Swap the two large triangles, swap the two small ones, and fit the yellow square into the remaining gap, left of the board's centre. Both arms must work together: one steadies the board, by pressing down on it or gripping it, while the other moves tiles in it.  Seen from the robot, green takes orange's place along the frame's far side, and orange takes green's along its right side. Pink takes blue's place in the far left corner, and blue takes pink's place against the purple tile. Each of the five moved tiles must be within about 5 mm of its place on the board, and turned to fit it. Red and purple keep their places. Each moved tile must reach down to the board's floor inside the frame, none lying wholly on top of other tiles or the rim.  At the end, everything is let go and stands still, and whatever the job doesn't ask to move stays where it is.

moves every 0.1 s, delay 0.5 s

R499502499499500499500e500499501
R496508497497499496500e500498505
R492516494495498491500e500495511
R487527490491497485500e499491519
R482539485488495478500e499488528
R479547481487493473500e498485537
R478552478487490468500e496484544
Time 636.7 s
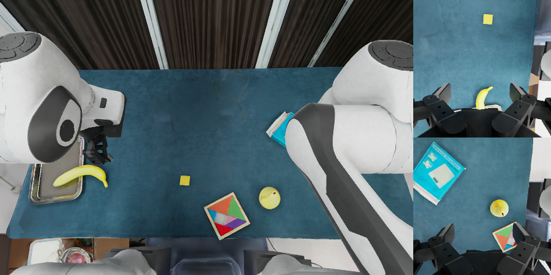C567 R564643302501600497501497400085e563557185 L440641306501600500501500400085e437558187

R478553476490488465500e492484549
R477552475493484463500e489485552
R476549475497480462500e485487553
R474547474502476463500e481490553
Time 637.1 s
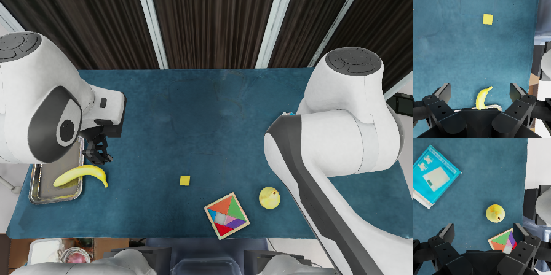C567 R560650298519598491504490401085e562556190 L440641306501600500501500400085e437558187

R471544474506471465500e478493552
R468542474510467469500e475496550
R464540473513464474500e472499548
R460539471514461480500e470502544
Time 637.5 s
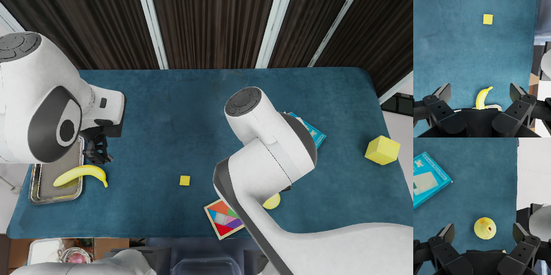C567 R553664292554584491514480403085e559552201 L440641306501600500501500400085e437558187

R457538467514460487500e469504541
R456537463512459493500e469506537
R457535459511460498500e469508532
R459532456509462502500e470509527
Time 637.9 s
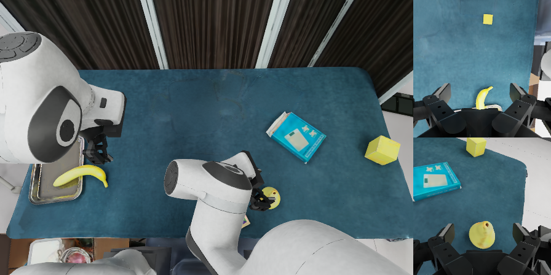C567 R543676284576562520538482409085e553550213 L440641306501600500501500400085e437558187

R463529455506465504500e471509524
R469525456504470506500e475509521
R476521461502475506500e478508519
R483516468501481506500e482507516
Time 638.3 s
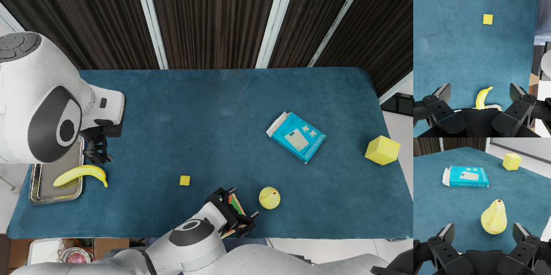C567 R528687274564550559572489431085e545551222 L440641306501600500501500400085e437558187

R490512478500487504500e487506513
R496507488500492502500e491504510
R501504495501496501500
R503502498
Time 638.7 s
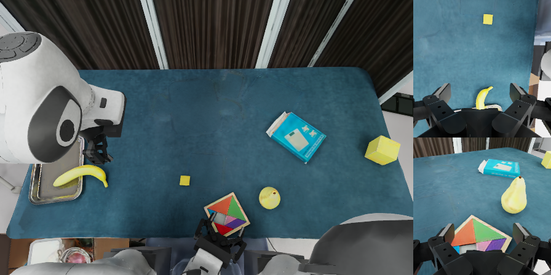C567 R517694261538549578591497458085e539553226 L440641306501600500501500400085e437558187

R504502499
R504502499
R504503499
R504503499
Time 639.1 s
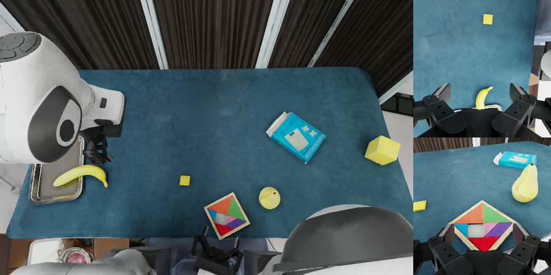C567 R513697255528551581595499468085e536554228 L440641306501600500501500400085e437558187

R504503499
R502502499
hold
hold
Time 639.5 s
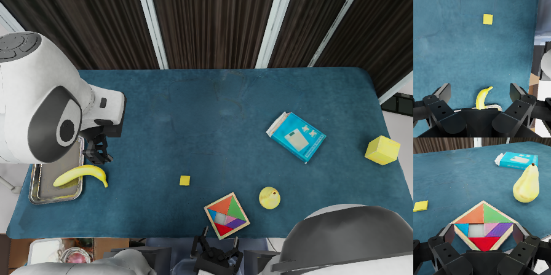C567 R514697256527550582595500469085e536554229 L440641306501600500501500400085e437558187

R499499501
R499499501
R499499501
R499499501
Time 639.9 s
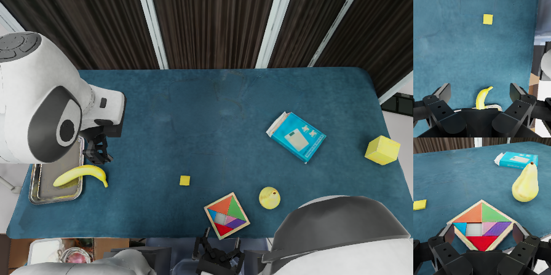C567 R515698255527550582595500469085e534555231 L440641306501600500501500400085e437558187

R499499501
R499499501
R499499501
R499499501
R499499501
R499499501
R499499501
R499499501
R499499501
R499499501
R499499501
R498498501e503498496
R495497500500500502500e506497494
R491495499499500503500e510495490
R487493498499500505500e515493485
R485491498499500507500e519492478
R484491498499501507500e521491470
R485491498499501507500e521492462
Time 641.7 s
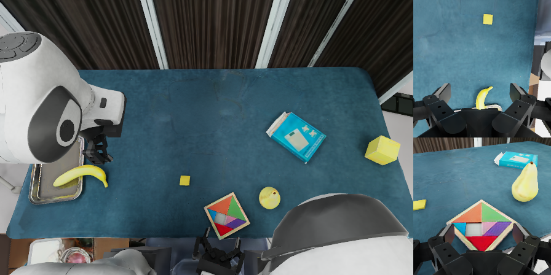C567 R515698255527550582595500469085e535555231 L440641306501600500501500400085e437558187

R488492499500501505500e518494455
R488493499501500504500e515496449
R488495499502499503500e512498447
R493500498e507502445
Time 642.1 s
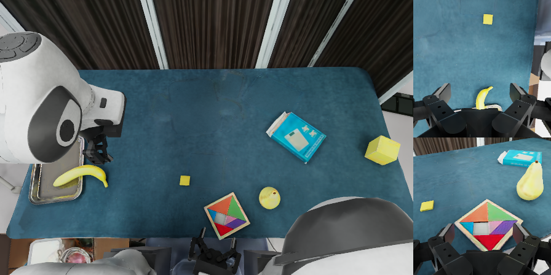C567 R510695255523552582595506470085e538554228 L440641306501600500501500400085e437558187

R500508496500500499500e500506442
R507515496499500496500e493510436
R513522496499501494500e487514430
R519527496499501492500e480518425
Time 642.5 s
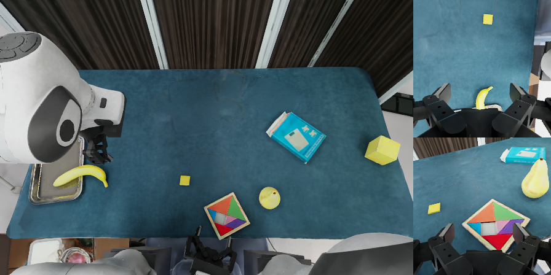C567 R507694256521552583595511470085e540552221 L440641306501600500501500400085e437558187

R525532496499501489500e475522422
R529534497499502488500e471524421
R529532499500502488500e472525422
R524526502501502490500e477523426
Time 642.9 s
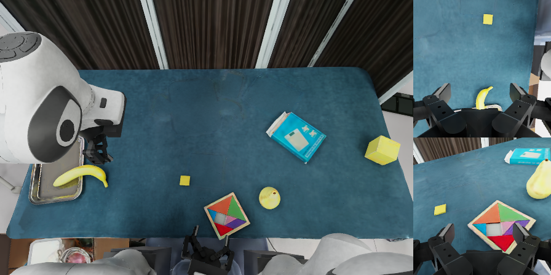C567 R505694256519551584595512471085e540553218 L440641306501600500501500400085e437558187

R516518505502501493500e484520434
R509510507503501496500e490516446
R503505507503500498500
R503503505502501498500
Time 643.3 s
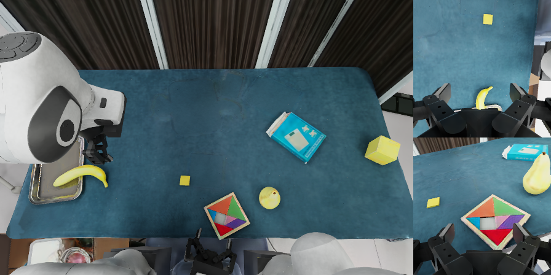C567 R510700254522553582595506470085e536554212 L440641306501600500501500400085e437558187

R504503504
R504503503500503498500
R503503502500502498500
R502503502
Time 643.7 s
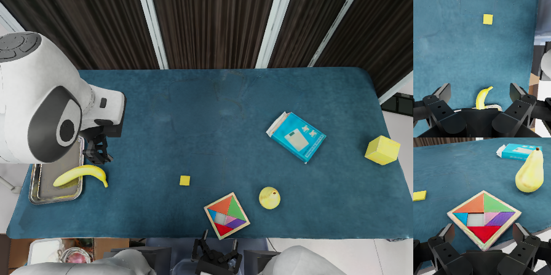C567 R513703254524551583596502471085e533557202 L440641306501600500501500400085e437558187

R500502501
R499502501
R498501501
R498500500
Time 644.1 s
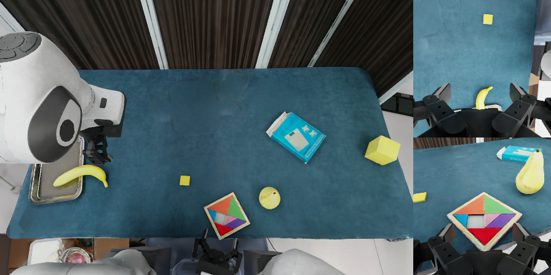C567 R514704255526551582595501469085e533558199 L440641306501600500501500400085e437558187

hold
hold
hold
hold
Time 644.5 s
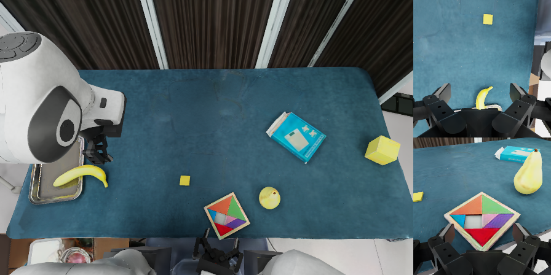C567 R514704255526550583595500470085e532559197 L440641306501600500501500400085e437558187

hold
R501501499499501500460 L506502497500500500470
R501502499499501500460 L512504495500500500470
R501505499499501500460 L524509489501501501470
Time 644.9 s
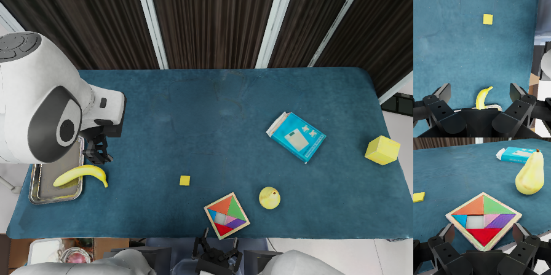C567 R514704255526549583595500470085e532560196 L440641306501600500501500400085e437558187

R500508499499501500460e490503505 L536515483501501501485
R500510500499500500472e488504504 L540518480
R500509501499500500483 L542521478503501501500
R499507502 L541522477504500500500
R498506503 L541524477504500500500
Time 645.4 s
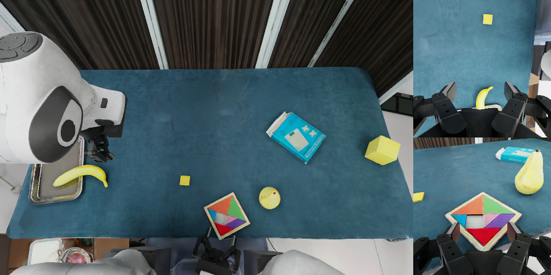C567 R514705255527550583595500469054e531560196 L441642306500600500500500400055e437558187

R497505502 L530518481504500500500
R497504502 L529520482504500500500
R497504503 L531521482504500500500
R497503503 L536524480504500500500
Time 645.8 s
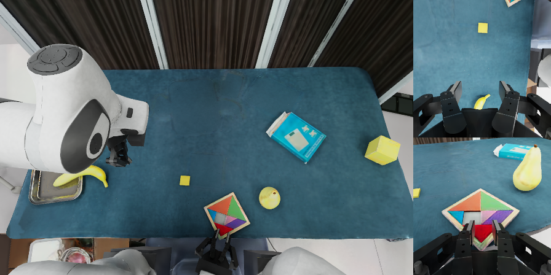C567 R515707254529551581595498468027e530560197 L453646302498600499497499400054e437559186

R497503503 L527520483503499500500
R497503503 L528521482503499500500
R498502502 L529523483503500500500
R499501501 L534527481503500500500
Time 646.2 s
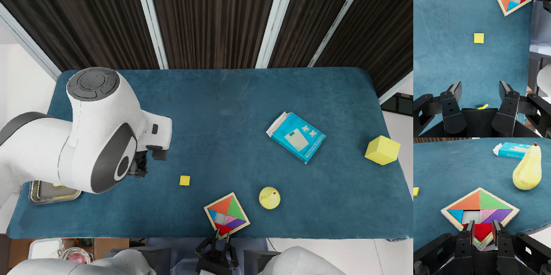C567 R515707254528551581595498468027e529561197 L463651297497600501496501400054e436560184

L526523485
L527526485
L530529485501500500500
L535534484
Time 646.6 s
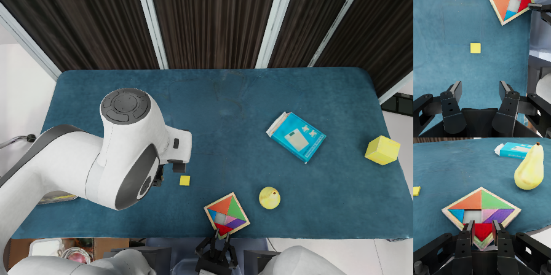C567 R514708255527551582595499469027e528561196 L472657293496600503495503400054e435560183

Re499498506 L528529486
Re499498506 L529532486500500500500
L530534486
L534538484500500500500
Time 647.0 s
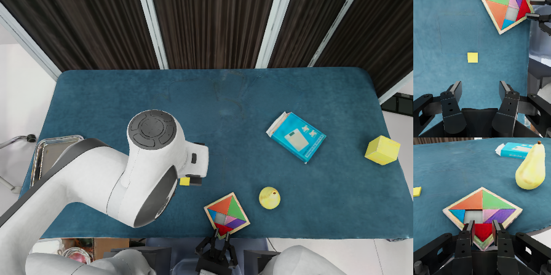C567 R514708255527551582595500469027e528562196 L480662289495600506493506400054e434560184

R500497500 L527531486
R499497500 L527534485499500501500
R500497500 L528535485
R500497500 L533539484500500500500
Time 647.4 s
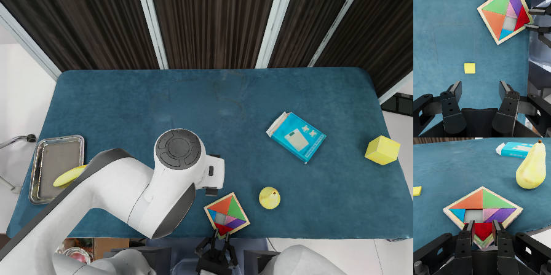C567 R514708255526551582595500469027e527562196 L489668286494600508492507401054e436558188

R500498499 L527532487
R500498499 L526535488
R500498499 L526537490498500500500
L528540491499500501500e536493553
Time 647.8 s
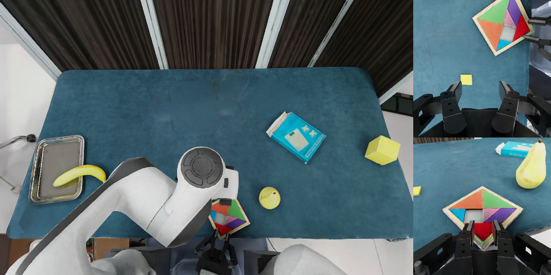C567 R514708255527551582595500469027e527562197 L496676282493599510490509401054e440555194

L523533493e531495547
L522533493
L519530495498500500500
R502501500 L516529496
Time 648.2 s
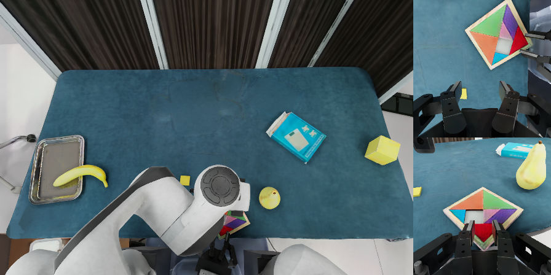C567 R514708255527550582595500469027e527562197 L503685278493599511489510401054e445553202

R502501500 L515528494
R502501500 L515524494497500498500
R502501500 L514520494497500498500
R502501500 L512515494496499498500
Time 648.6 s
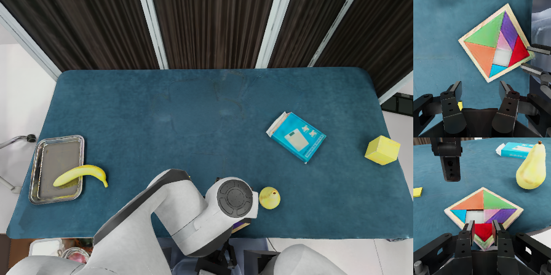C567 R513708255527551582595500469027e528561198 L508694277490599513488512401054e453551213

R502501500 L511513494496499497500
R502501500e498500504 L509512495497499497500
Re498500504 L508512495497499498500
L508513494497499498500
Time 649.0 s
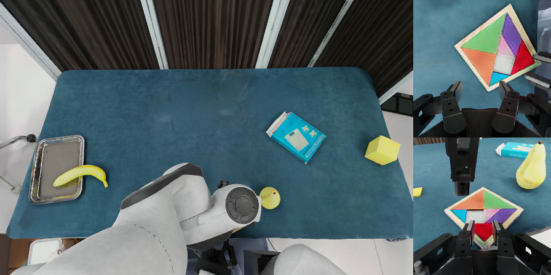C567 R513708255527551582595500469027e528561198 L510700276489598514487513402054e456551224

L507512495497499498500
L505510496496499498500
L504507496496499499500
L504505496497499499500
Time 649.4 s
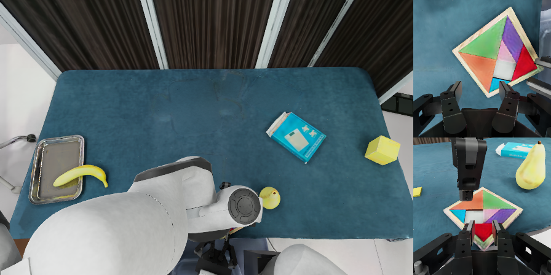C567 R514708254527551582595499470027e527561198 L512703276489598514487513402054e456552233

L503504497
L502503498
L502503498
L502503497
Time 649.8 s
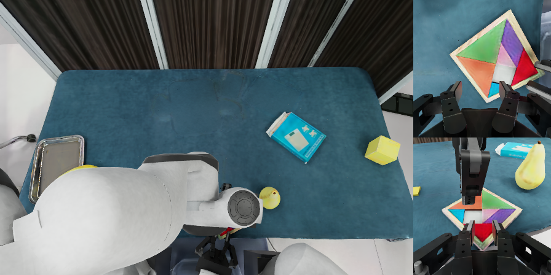C567 R514708255527551582595499469027e527561199 L513705275491599513487512402054e454552240

L502502498
hold
hold
hold
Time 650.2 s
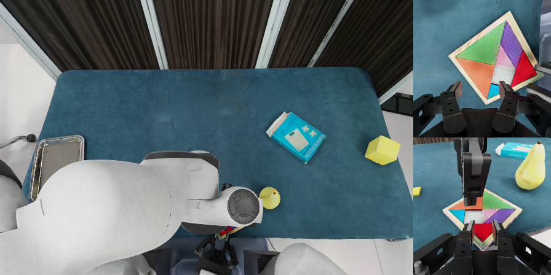C567 R514708255527551582595500469027e527561199 L513705275491599512488511401054e454553242

L498499501
L498499501
L499499501
L499499501
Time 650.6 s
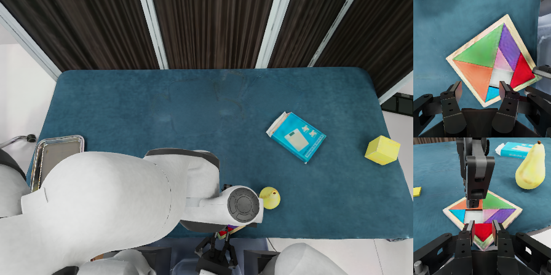C567 R514708255527551582595500469027e527561199 L514706274492599511488510401054e454553244

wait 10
R499501501 L499501503
R498502502 L499503504
R498504502 L499505504
R498505502 L500507502
R498507501 L501509499
R498508501 L502511497
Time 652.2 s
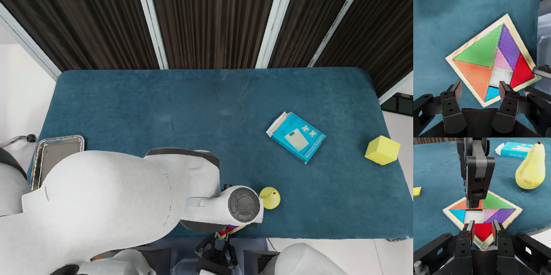C567 R514708255527551582595500469027e527561199 L514706274491599511488510401054e454553244

R498509501 L503513495496500500500
R498510501 L504515494496500500500
R498511502 L504515493495499500500
R498512502 L504515493494499499500
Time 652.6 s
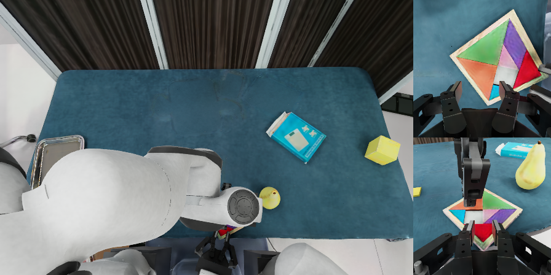C567 R514708255527551582595500469027e527561199 L512706277491598515487514402054e454554245

R498514502 L504514493494499499500
R498515501 L504514494495500499500
R498518500 L504513494495500499500
R497521499 L504513493495499499500
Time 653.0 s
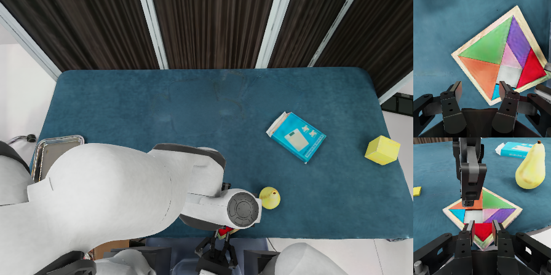C567 R514708254527551582595500469027e527561199 L512708277490598517487515402054e454554247

R498524498 L504512493495499500500
R498524498e473525480 L503511494495499500500
R498524498e474524483 L503510494496500500500
R498527497 L503510494496500499500
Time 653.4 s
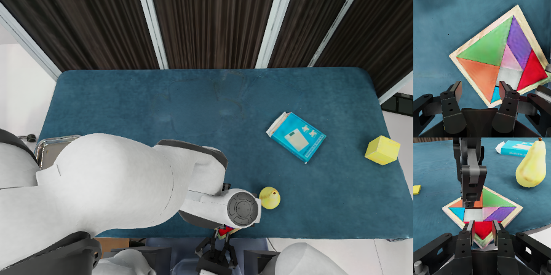C567 R514710254526551582595500470027e526562198 L512709277490598516487515402054e454555250

R498530496 L503510494496500499500
R498532495 L503511494495499499500
R498533495498502501500 L503510494495499499500
R498536494497502501500 L503508495496500499500
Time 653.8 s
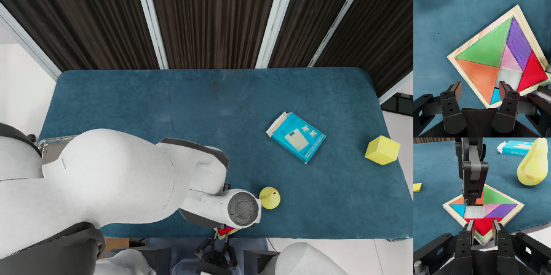C567 R514711254525549583596500471027e524564196 L512710277490598515487514402054e455556252

R498538493496502501500e470531479 L503506496
R498538493496502501500e471530481 L502504497
R498538493495503501500 L502503498
R498538494494503501500 L501502499
